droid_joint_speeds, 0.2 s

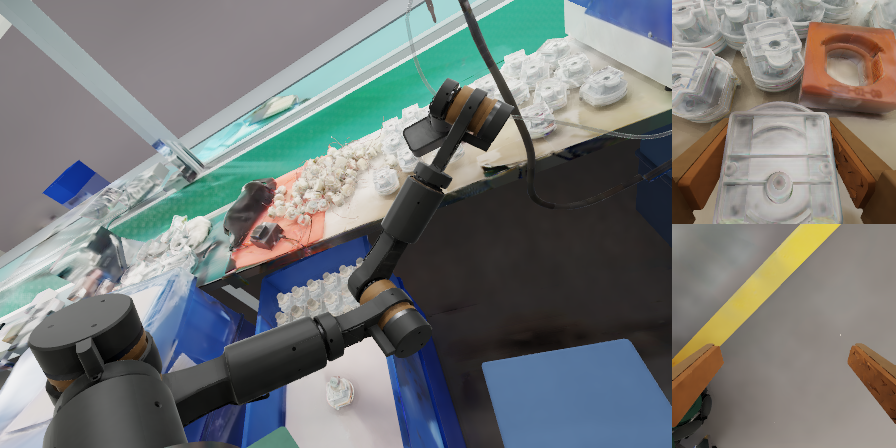R joints 116 -88 73 77 -10 -51 -159, 358 -433 -393, 24 -3 -97, 0 -100 4, 72. L joints -6 101 -75 -64 35 99 -55, 786 475 72, 45 54 -71, 76 -65 0, 45. Base. Head 53 58. Camera 332 36 511, 24 76 -61, 61 -60 -51

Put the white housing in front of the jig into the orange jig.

[0.00, 0.00, 0.00, 0.00, 0.00, 0.00, 0.00, 0.00, 0.00, -0.04, 0.00, -0.23, -0.12, 0.04, 0.30, 0.45, 0.000, 0.000, 0.00, 0.00, 0.00]
